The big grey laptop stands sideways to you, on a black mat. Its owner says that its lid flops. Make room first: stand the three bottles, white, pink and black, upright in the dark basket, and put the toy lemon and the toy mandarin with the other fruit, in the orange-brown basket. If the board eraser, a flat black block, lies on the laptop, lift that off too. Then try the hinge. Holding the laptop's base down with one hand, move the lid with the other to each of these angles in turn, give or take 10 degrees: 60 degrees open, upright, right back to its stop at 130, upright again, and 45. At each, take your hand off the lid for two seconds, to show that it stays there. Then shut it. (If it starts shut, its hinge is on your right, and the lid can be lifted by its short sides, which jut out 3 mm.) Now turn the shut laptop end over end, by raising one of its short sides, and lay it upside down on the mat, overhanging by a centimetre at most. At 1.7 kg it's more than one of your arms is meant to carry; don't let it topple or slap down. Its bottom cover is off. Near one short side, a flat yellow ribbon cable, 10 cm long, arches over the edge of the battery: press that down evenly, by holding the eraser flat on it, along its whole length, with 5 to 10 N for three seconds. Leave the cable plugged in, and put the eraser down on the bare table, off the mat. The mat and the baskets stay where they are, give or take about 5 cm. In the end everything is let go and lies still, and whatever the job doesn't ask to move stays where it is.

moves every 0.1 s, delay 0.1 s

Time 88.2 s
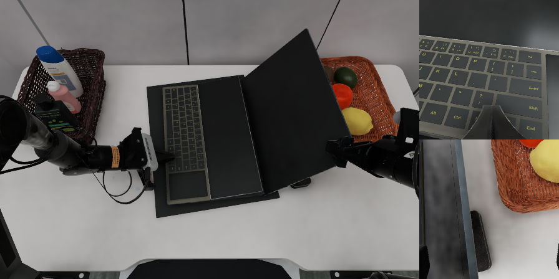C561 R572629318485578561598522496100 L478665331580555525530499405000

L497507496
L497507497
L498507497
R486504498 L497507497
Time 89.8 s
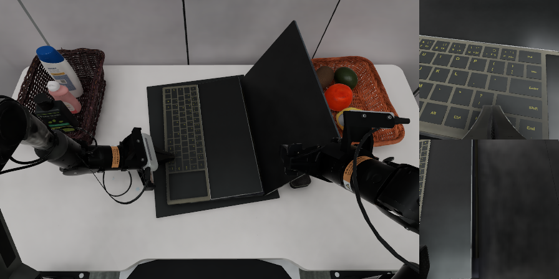C561 R545622314479574564598518511100 L478665331580555525530499405000

R451486492507483494500 L497507497
R452490491507484493500 L497507497
R451494490507484492500 L497507497
R454498491507485493500 L497507497
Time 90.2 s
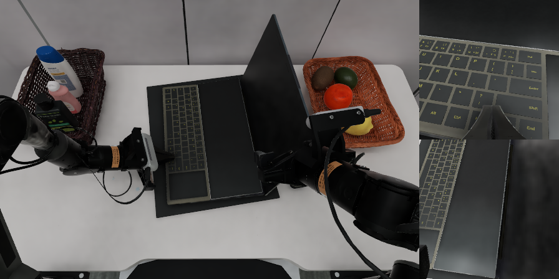C561 R532618311475572565596509528100 L478665331580555525530499405000

R459501492507485493500 L497507497
R475505495505491493500 L498507496
R490508499503496493500 L497507497
R501507500502499495500 L497507497
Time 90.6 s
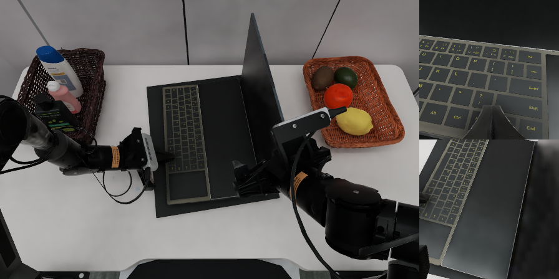C561 R523619309475570566592497538100 L478665331580555525530499405000

R506505499501499497500 L497507497
R509504498 L497507497
R511504498 L497507497
R512503499 L497507497
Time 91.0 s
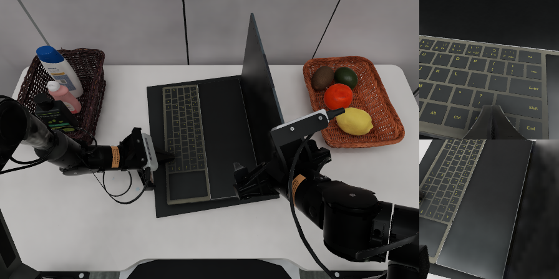C561 R524620309476570567592495539100 L478665331580555525530499405000

R512504499 L497507497
R512504499 L497507497
R510504499 L498507497
R507503499 L497507497
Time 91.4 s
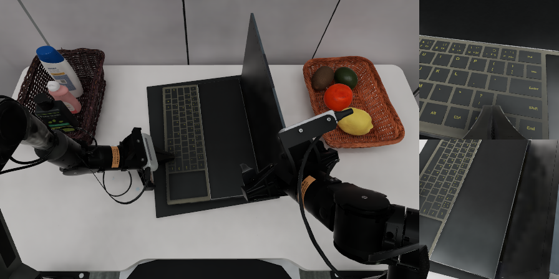C561 R527620308476570567592494539100 L478665331580555525530499405000

R505503500 L497507496
R503503500 L498507497
R502503500 L497507497
R502503499 L497507497
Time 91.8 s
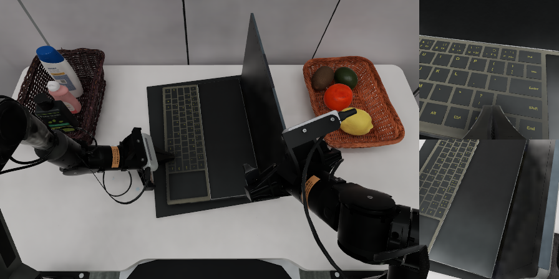C561 R528620308476570567592494539100 L478665331580555525530499405000

R502503499 L497507497
R502502500 L497507497
L497507497
L497507497
L497507497
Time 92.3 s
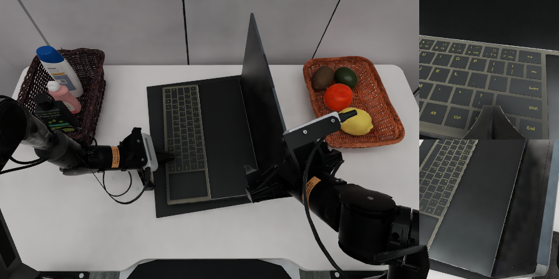C561 R528620308476571567592494539100 L478665331580555525530499405000

L497507497
L497507497
L497507496
L497507497
L497507497
L497507497
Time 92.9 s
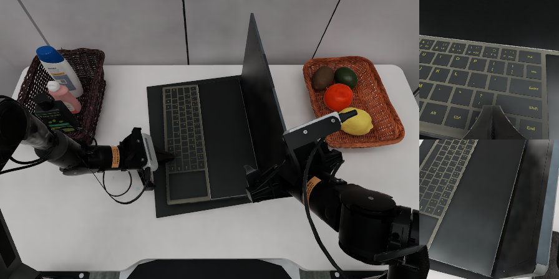C561 R528620308476571567592494539100 L478665331580555525530499405000

L497507497
L498507497
L497507497
L497507497
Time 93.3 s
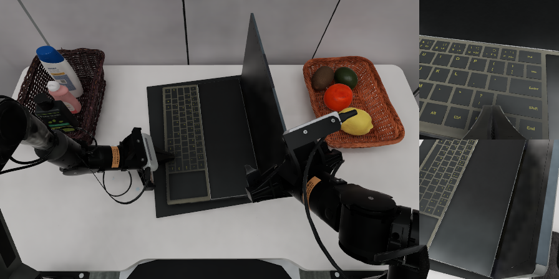C561 R528620308476570567592494539100 L478665331580555525530499405000

L497507497
L497507497
L497507497
L497507497
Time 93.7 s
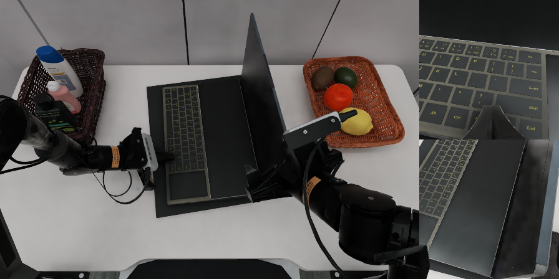C561 R528620308476570567592494539100 L478665331580555525530499405000

L497507497
L497507497
L497507497
L497507496
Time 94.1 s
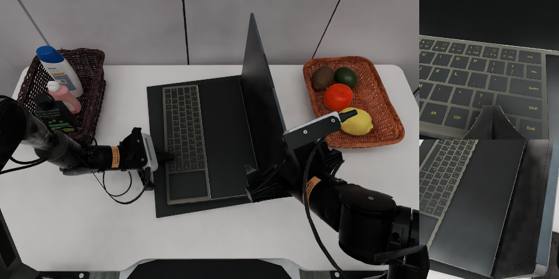C561 R528620308476570567592494539100 L478665331580555525530499405000

R488501501 L497507497
R477501503500500499500 L498507497
R467500500501496499500 L497507497
R462499496502493499500 L497507497
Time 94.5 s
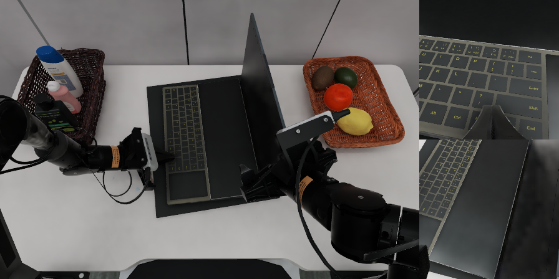C561 R525621309476570567591493540100 L478665331580555525530499405000

R463505492504489495500 L497507497
R458509489505485492500 L497507497
R457515488506483489500 L497507497
R459520488507484487500 L497507497
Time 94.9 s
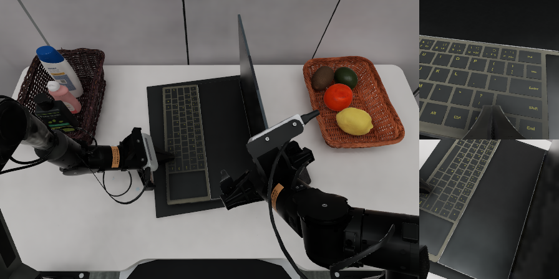C561 R516623307475569568586483548100 L478665331580555525530499405000

R464524489507485486500 L498507496
R467527490507486485500 L497507497
R471531491507486484500 L497507497
R473533492507487483500 L497507497
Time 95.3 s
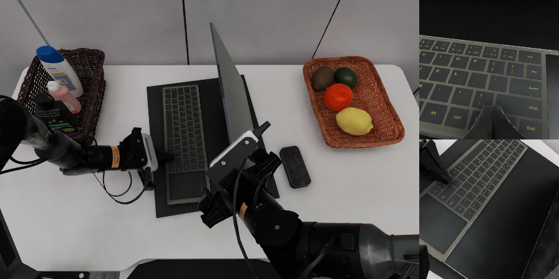C561 R506630305475567570572464560100 L478665331580555525530499405000

R476534492506489485500 L497507497
R480532493505491487500 L497507497
R487523495503495491500 L497507497
R493516498503498493500 L498507497
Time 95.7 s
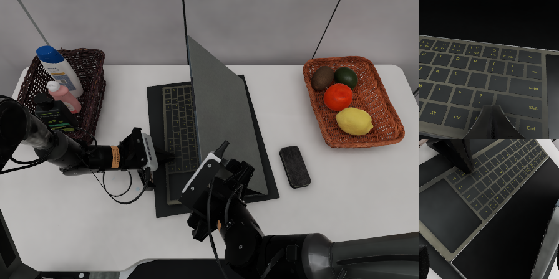C561 R499640303477567571555449566100 L478665331580555525530499405000

R497512501504500494500 L497507496
R508500503504501496500 L497507497
R518488504503502498500 L498507497
R516488503 L497507497
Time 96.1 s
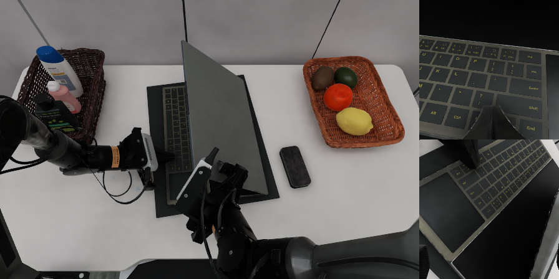C561 R499643303479566572551444566100 L478665331580555525530499405000

R511491503 L497507497
R507497502 L498507496
R506499502 L497507497
R506499502 L497507497
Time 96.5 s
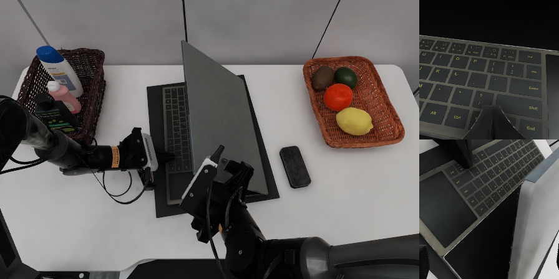C561 R501640303478565573550443566100 L478665331580555525530499405000

R506499502 L497507497
R505499502 L497507497
R503499501 L497507497
L497507497
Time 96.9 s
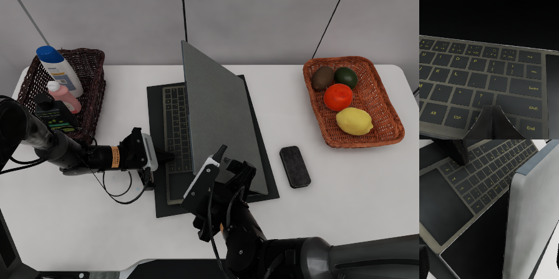C561 R502640303480565574551443564100 L478665331580555525530499405000

L497507497
L497507497
L497507497
L497507496
L498507497
L497507497
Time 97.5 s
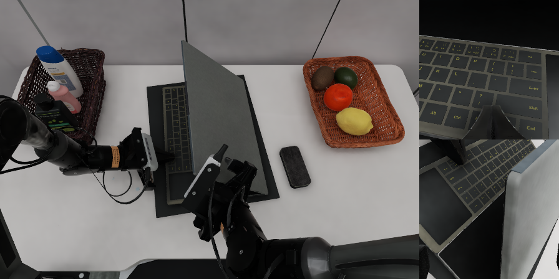C561 R502640304481565574552443564100 L478665331580555525530499405000

L497507497
L497507497
L498507497
L497507497
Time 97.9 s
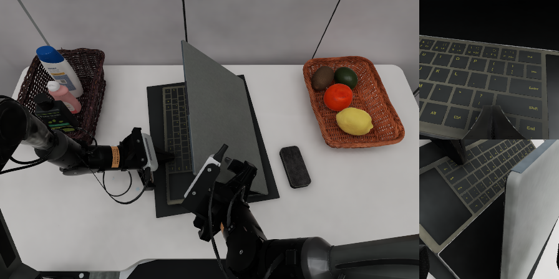C561 R502640304481565574552443564100 L478665331580555525530499405000

L497507496
L497507497
L497507497
L497507496
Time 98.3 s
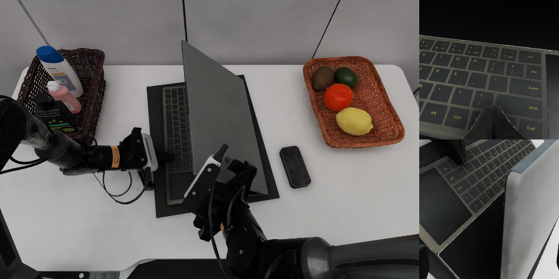C561 R502640304481565574552443564100 L478665331580555525530499405000

L497507497
L497507497
L497507497
L497507497
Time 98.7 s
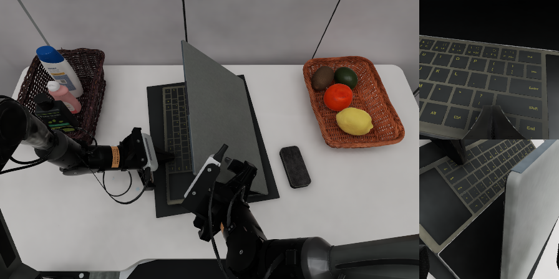C561 R502640304481565574552443564100 L478665331580555525530499405000

L497507497
R495511492493496497500 L495492496
R490522485486493495500 L492477496
R483525482480490498500 L484471495501500503500
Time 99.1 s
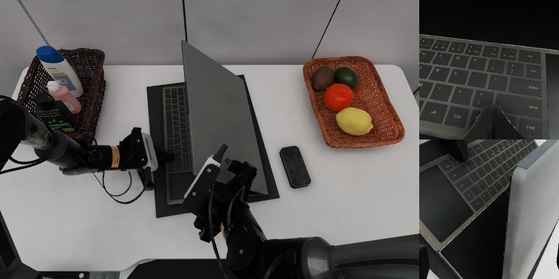C561 R502641302481567571550444566100 L477664331578557524530499405000

R477523483478490501500 L481466495503501501500
R475521488477490505500 L475469496506501500500
R474521491477490507500 L471474496508501501500
R474524493478489510500 L472479490510501503514
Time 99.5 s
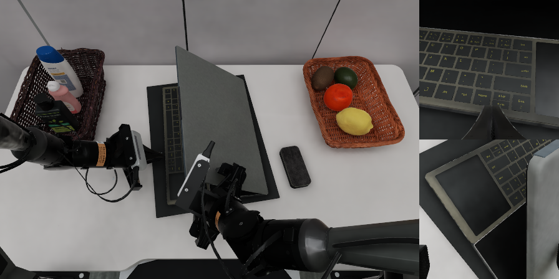C561 R498647299475581553544461581100 L469659329575562524529502404000

R475526495479488512500 L476482485513502504508
R481533496483488513500 L483483479514503506510
R487538496487489514500 L488484476515503508505
R493537496493491511500 L494485476515502510514
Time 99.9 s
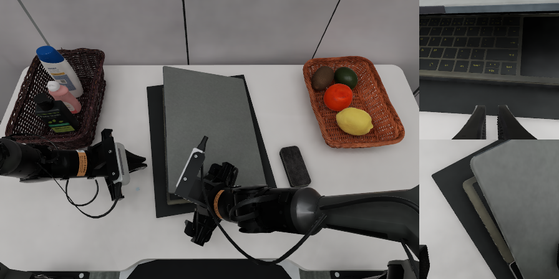C561 R492655297460587530537485592100 L461657322569566528525514404012

R498532496497493508500 L497486477515501511511
R503526496499497503500 L502487478516501513515
R506522496499500500500 L506487478516501513510
R505505503504499503500 L510486481516502513515
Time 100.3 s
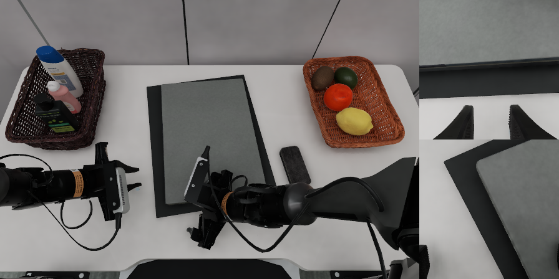C561 R493664295452585523531492595100 L459655312558573536518532407031

R503491508509496507500 L513486484515503512511
R514487509516494506500 L517486487514505511516
R522483511520494505500 L519486489512506510511
R524482512524494503500 L521486491511505506516
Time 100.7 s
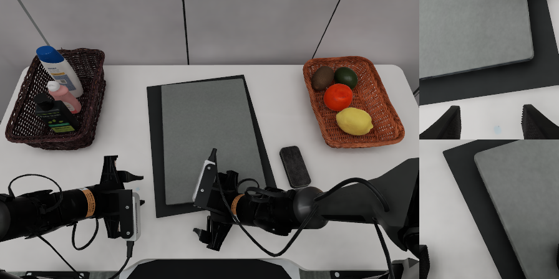C561 R497663296448581527526484595100 L463654305546578543504546411051

R524483513525494501500 L523485492510505503512
R522484513526494498500 L525484494511505500516
R520485513525494497500 L527484495512505498511
R518487512525494494500 L527483498514504497517
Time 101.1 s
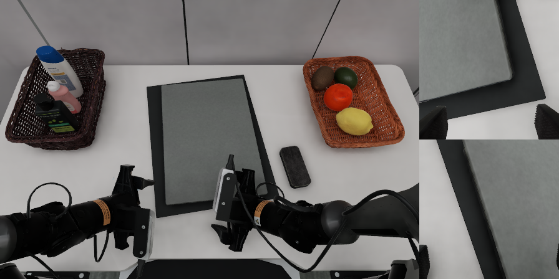C561 R506660298447573542518461590100 L470654299543579544491552415072

R517488511524495493500 L527482501517504497512
R515490510524494491500 L525483504520502498518
R514491510523494490500 L524484506523502499513
R512493509522494488500 L521486510525500500507
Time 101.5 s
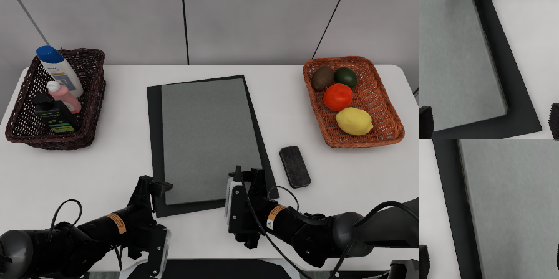C561 R512658301450567555506439579100 L479653295546574549482562423095

R512495508521494487500 L520488513526499500500
R508498506515497490500 L514486514520498498500
R508500506513497490500 L514485515518498496500
R507501505512497490500 L515487514516498497500
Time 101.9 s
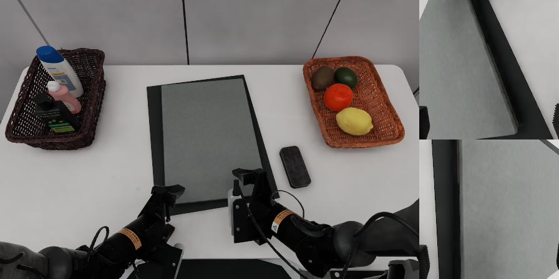C561 R516657303454561564492425566100 L483654295544566561475574438098

R507501505512497490500 L515488514515499497500
R506501504511497491500 L513488514513499496500
R505501504509498492500 L512488514511499497500
R505501504509498492500 L512488513510499496500
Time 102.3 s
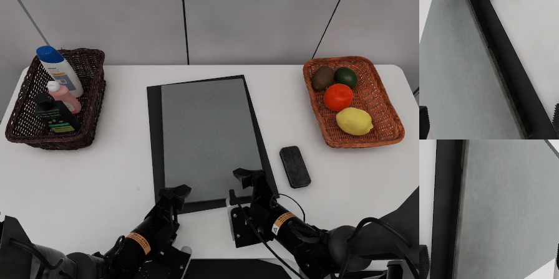C561 R518657304457559568481420557100 L486656296543561566471579446098

R505502503509498492500 L512488513510499497500
R505501503508498493500 L511488513510499496500
R503501503506499495500 L509486511509499496500
R502500503504500497500 L507484510508498495500
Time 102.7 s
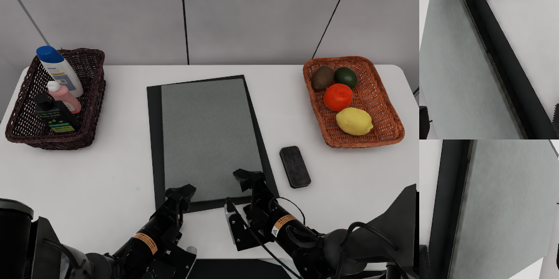C561 R519658304460558571473418551100 L488658297542560569468580449098

R501500502503500499500 L506483509507498494500
R501499502 L506483509506498494500
R500499502 L506483509506498494500
L506483509506498494500
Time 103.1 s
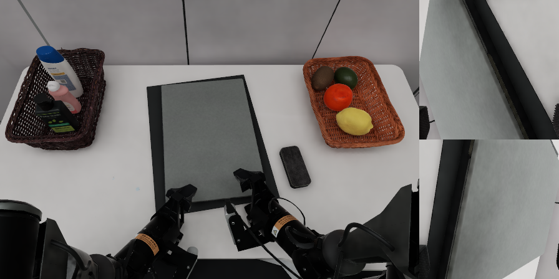C561 R519658304461557572472418549100 L488658297542559570468581451098

L504485507505499494500
L503489505503499496500
L502493503
L500497501
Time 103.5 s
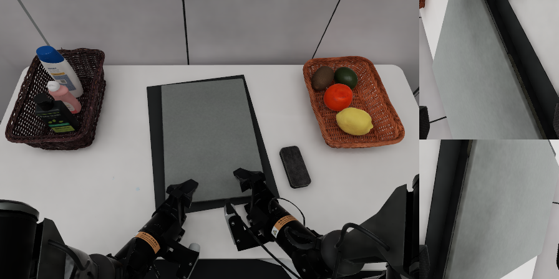C561 R519658305461556573472417548100 L490654299543553573472585454098

hold
hold
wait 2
R500502507
R499503514 L499499500
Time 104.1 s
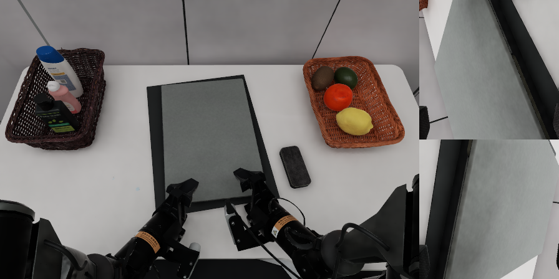C561 R519658305461556573472417548100 L490654299544553573473585454098

R498502517
R494499517
R492489514503499503500
R491481511505500504500
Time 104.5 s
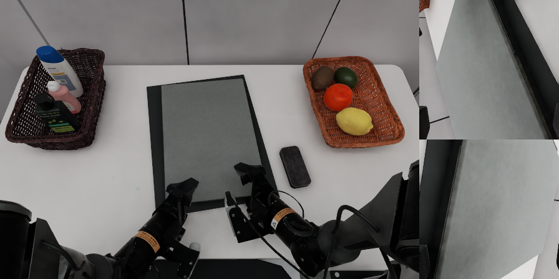C561 R520659309461556573472417548100 L490653299544552573473585455098

R488473512508500506500
R485464517511501509500
R486452520512502511500
R487438523513502513500
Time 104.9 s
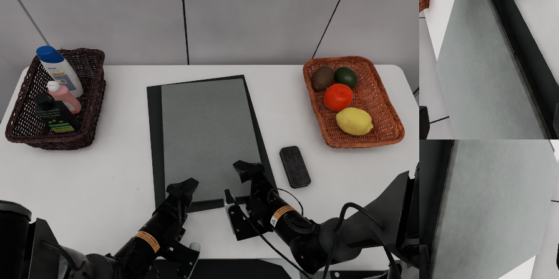C561 R519658309461556573472417548100 L490653299544553573473585455098

R486426525514502515500
R487435525514502514500
R488430527514502514500 L497499508499500495500
R490422529514503515500 L495497515498499491500
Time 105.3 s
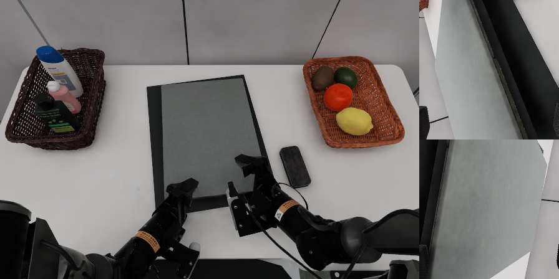C561 R519650310459555572475417550100 L489654300543553573474585454098

R490428528515503514500 L498496512499500491500
R491425529515504513500 L501494512500501490500
R491434528516504513500 L502496507500502493500
R491438527516503512500 L500496519500501495500
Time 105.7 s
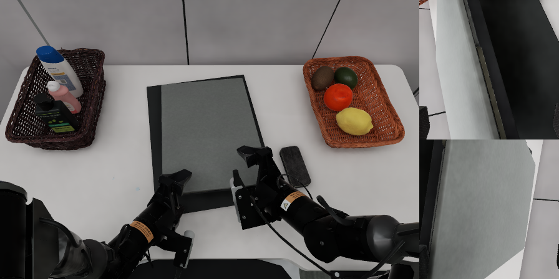C561 R519643311457555572478417551100 L487653304546551573482585451098

R491442526516502512500 L500495529501501498500
R490443526517502512500 L502495526
R490453522515502510500 L507484521503503498500
R491462519512502508500 L509473518504503496500
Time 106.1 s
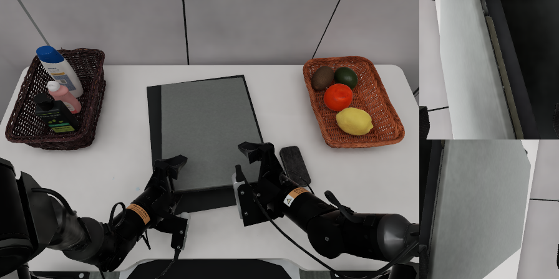C561 R520641312456555571479417551100 L485651313546550573485586451098

R493473512508501505500 L512466516506502494500
R496486504504499502500 L514464513508502492500
R497489502502498501500 L515466511509502491500
R499498497501495503500 L515453515511499488500
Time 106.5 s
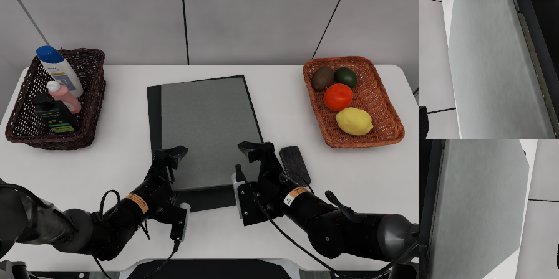C561 R519640312456554572479416550100 L486647315547550573486586451100

R500507492500492505500 L516439519513497485500
R500509491499492505500 L516440519513497486500
R498507509500493504500 L515443519513497486500
R497505528501495504500 L515444519513497487500
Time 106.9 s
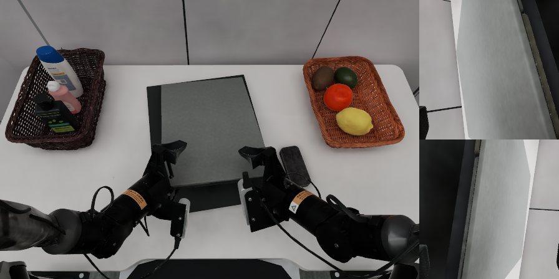C561 R520643310449553568479416550100 L486642316547548574489586451100

R496501529501496504500 L515447519513498487500
R492484527503495505500 L514452518512498488500
R492471525504496506500 L513455517511497489500
R497461522503498508460 L509453518508497489460
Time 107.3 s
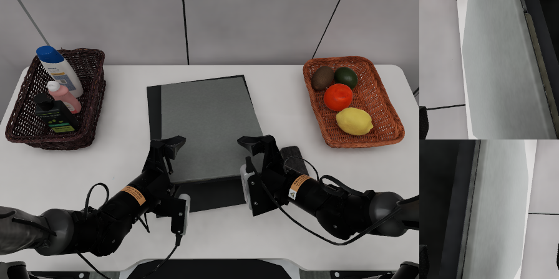C561 R519643318444551566480415549100 L486639317547548574491586450100

R501454518503499509460 L505450519505497489460
R502448517503500510460 L502449520503497489460
R500452517505501509476 L502454520504497491475
R500444524502507506460 L501444528502497490460
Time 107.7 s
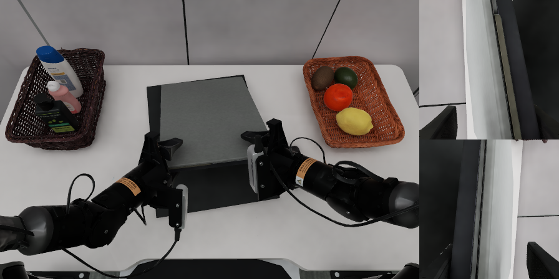C561 R519634321440549564486415552049 L485633318548549573497584446050

R500435531500514503460 L498434536500496489460
R500427542496517499471 L496426545497496489470
R502433543491516494478 L496432547493498493478
R505438545489509496478 L496434549490499493478
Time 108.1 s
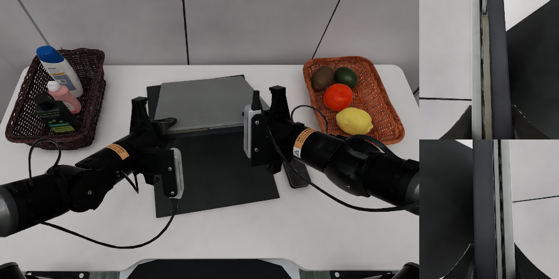C561 R519620330450554568494420559023 L484619328549552570506578438023

R505449535494503500478 L499447537495499494478
R506447539494497504490 L498447539495499494490
R506439540499494509490 L497438540501498493490
R505428541503491514490 L496426543506498492490
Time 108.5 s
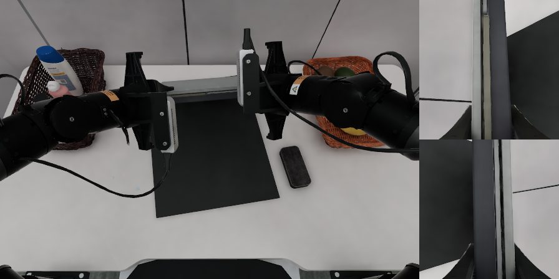C561 R518610340454567558493432573022 L483608338551561560507567426023

R505439531508495512490 L496437533510497493490
R505429530512497512490 L495426534514496493490
R505433525515500510490 L495430529517496493490
R504420529516499512490 L494414533519496492490
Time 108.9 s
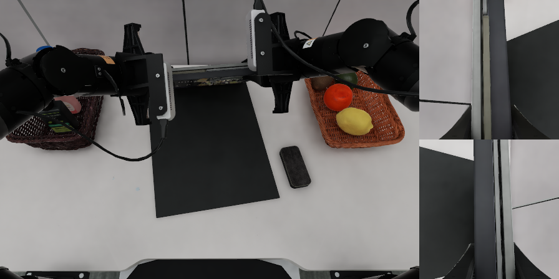C561 R518604346443568547492439579022 L483602344553566554508559420023

R504423525518501510490 L494419530521495492490
R505428520519502509490 L494426526521495492490
R504410514514502510490 L496410520516495490490
R504415511513502509490 L496416518514495490490
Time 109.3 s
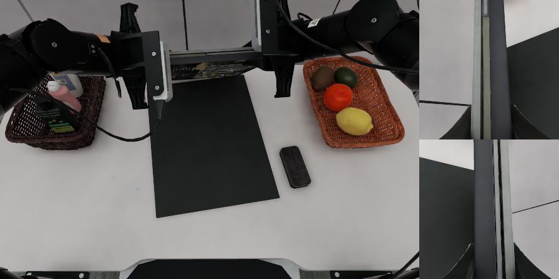C561 R518599351440566544493440580023 L483596348554565553508559420023

R504423508514503508490 L496423516516495491490
R503410506511503510490 L497411514513495489490
R503416507511503510490 L497417514513495489490
R503423505513503510490 L497425512515495490490
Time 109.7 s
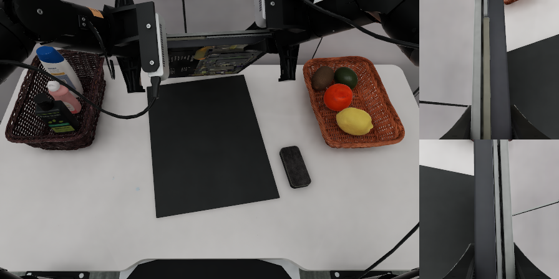C561 R518591352439568540492445583023 L483587349554568550509554416023

R504432490513504510490 L499434497514495490490
R505438477511504509490 L501439484511495490490
R506438465509503509490 L504440471508495489490
R506439470510504509490 L503441476510495489490
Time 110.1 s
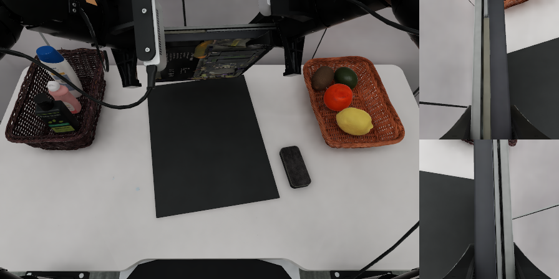C561 R518587347439570536492449586023 L483583344555570546509550414023

R506442471511504509490 L504445476509496489490
R505445470512504510490 L505449474508497489490
R505447467512504510490 L506452470507497489490
R506448464512504511490 L507454466505497488490
